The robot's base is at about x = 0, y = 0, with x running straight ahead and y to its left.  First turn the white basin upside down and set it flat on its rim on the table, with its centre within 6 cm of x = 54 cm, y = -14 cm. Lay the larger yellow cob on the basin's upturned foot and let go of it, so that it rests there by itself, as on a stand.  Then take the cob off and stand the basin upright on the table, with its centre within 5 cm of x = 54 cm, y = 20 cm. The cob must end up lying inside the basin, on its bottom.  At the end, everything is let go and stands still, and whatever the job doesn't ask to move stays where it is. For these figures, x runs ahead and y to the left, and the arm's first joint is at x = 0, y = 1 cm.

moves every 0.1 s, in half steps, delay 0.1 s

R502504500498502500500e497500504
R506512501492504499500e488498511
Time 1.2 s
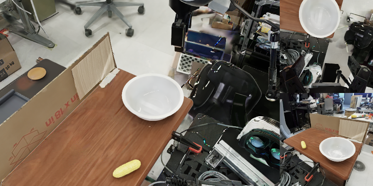C547 R529619406509599513531485594088e600530309

R512526500482510500500e476496525
R518542500468516500500e460494543
R524554501456522500500e441494563
R525560507445526501500e424498583
R521564511439530502500e408502601
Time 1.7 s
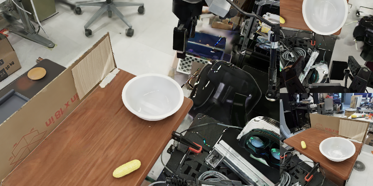C547 R532626404509600498539498592088e596529314

R514568514433532505500e397512617
R508568517428534508500e389524630
R501568524427536514500e386538644
R493564535429538519500e387556652
R485560550432540525500e388574658
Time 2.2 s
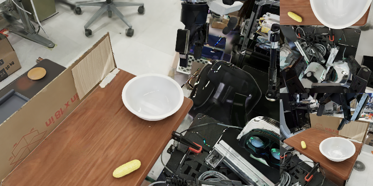C547 R536639403497590456557538573088e581532332

R481558566437540530500e392592659
R479556582445538535500e400610660
R481558594452534538500e410628657
R484560605460530539500e423642651
R489562610470526540500e437654641
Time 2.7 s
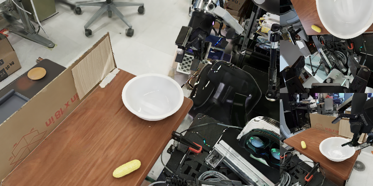C547 R533650412464564432560572535088e566546357

R495564610478522541500e448664630
R500566603484516540500e462670616
R505566594491510539500e474670603
R509566580495504538500e486668589
R511564566497500536500e496664574
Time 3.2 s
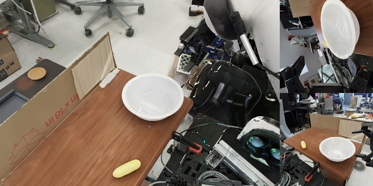C547 R532661429437541434543589515088e558571377

R513560550499496534500e506654561
R515556536500492530500e513642550
R515548524500490528500e517624539
R514540516501488524500e520606531
R513528512502488518500e519584523
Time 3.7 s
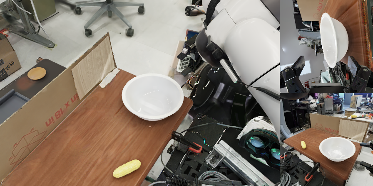C547 R534672437428527436524596514088e557594386

R509516509502490512500e516560514
R507504507501492508500e515538510
R505494507501494506500
R505490507501494504500
R507488509
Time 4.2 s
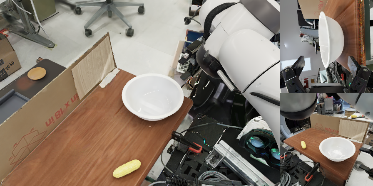C547 R534676437429523434518597515088e558602388

R507488509
R505492507
R505498505
hold
hold
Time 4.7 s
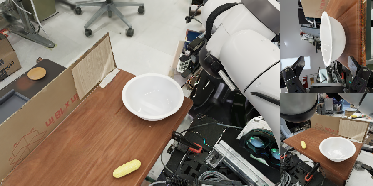C547 R535675438430523433516597516088e559603389

hold
hold
hold
hold
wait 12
R487504488500502500485
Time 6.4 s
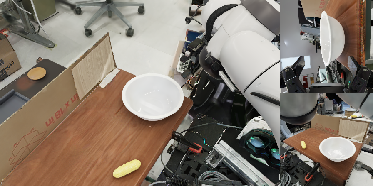C547 R535675438430523432516597516088e559604389

R475510476500502500485
R477510479500502500488
R473512474502502500483
R475514476504502501485
R478514481504504501485
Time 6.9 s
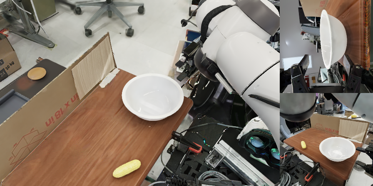C547 R532676434430521431516598514070e556604387

R485512488504504501491
R489512490506504501485
R489512492506504501485
R489512492506504501485
R487514492506504501494
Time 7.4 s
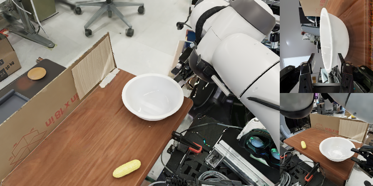C547 R529677431430520431516598513046e552603386

R485514492506502499500
R487514494506502499500
R490512497506502501500
R494510499506504501500
R497508504506504501500
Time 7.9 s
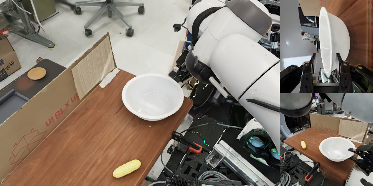C547 R527678429431521431516598513043e550602384

R499508504506504501500
R499506506506502501500
R499506506506502501500
R497506504
R498504502
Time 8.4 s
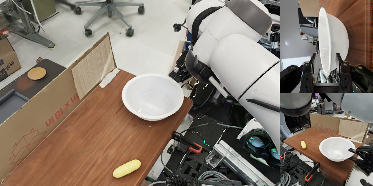C547 R527679430430522432516598515043e550602384

hold
hold
hold
hold
hold
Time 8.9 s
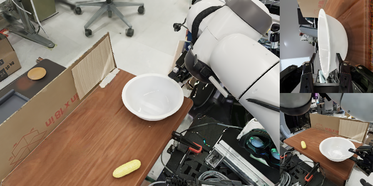C547 R526679430429522433516597516043e550602384

hold
hold
R502498498500500500460
R502500498500500500460
R502500498500500498461
R502500498500500500472
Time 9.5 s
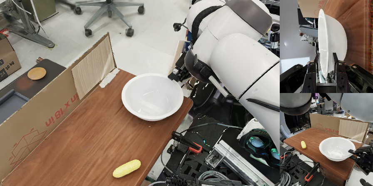C547 R526679430429522433516597516024e550601384

R502498498500498500482
R500496498500498500490
R500496498498498500491
R498496498498500500491
R498496500
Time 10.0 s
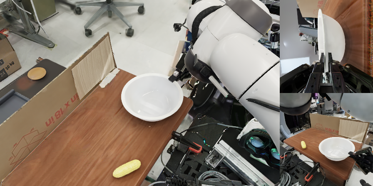C547 R527680430429523433516597516010e549601384

R498496500
R498496500
R498496500
R498464500500500498491
R500432500503500496491
R490406497510504485491
R483390492517510476491
R472398486522514469491
R462416483525520463491
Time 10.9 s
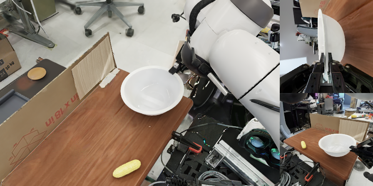C547 R526669430431531434523595521010e545592379

R459434478527522463491
R461448477527522463491
R464454479529522464491
R468454484529522464491
R469450488529522464491
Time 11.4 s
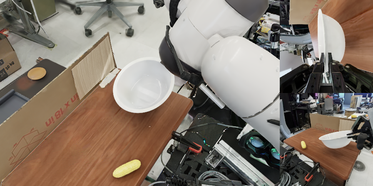C547 R518657427436557448547582533010e531576359

R469446490531522464491
R469442494531522464491
R468440496533522464491
R478454501499552460491
R489468507469584458491
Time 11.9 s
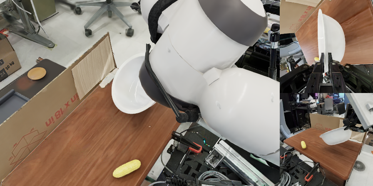C547 R512650423447578466569563535009e522569336

R500480516449604457491
R509486525460584466491
R506486527456590466495
R500486526447600462500
R495486524439610457500
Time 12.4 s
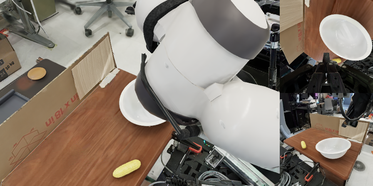C547 R512648421449580469586544472001e520569330

R500500500500500500500
R500500500500500500500
R500498502511484506500
R499498506511488506500
R496494514510492503500
